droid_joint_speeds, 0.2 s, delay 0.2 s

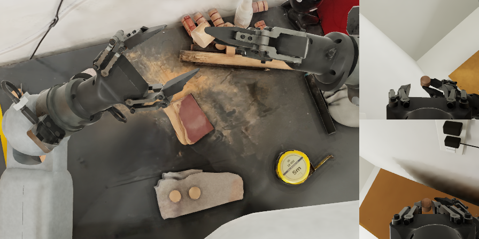R joints 20 12 -81 119 135 -14 -57, 348 -32 515, 14 91 40, 39 32 -86, 23. L joints 66 -78 -26 -111 -30 -37 63, 338 8 489, 9 -76 65, -70 -51 -50, 69. Camera 111 31 1076, 23 -3 -97, -12 -99 0

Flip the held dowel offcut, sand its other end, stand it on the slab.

[0.00, 0.00, 0.00, 0.00, 0.00, 0.00, 0.00, 0.89, 0.00, 0.00, 0.00, 0.00, 0.01, 0.00, 0.00, 0.22]
